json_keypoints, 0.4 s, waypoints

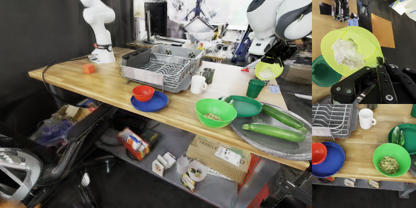R 511 -312 190, -16 -72 -68, -72 -38 58, 4. Camera 177 530 404, 73 -40 -55, -47 -88 2
{"arm": {"points": [530.1, -226.1, 271.0, 519.3, -307.6, 182.7, 501.8, -316.9, 196.9]}}

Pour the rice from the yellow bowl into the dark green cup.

{"arm": {"points": [539.6, -198.3, 243.4, 524.8, -297.2, 176.4, 510.4, -301.9, 189.5]}}
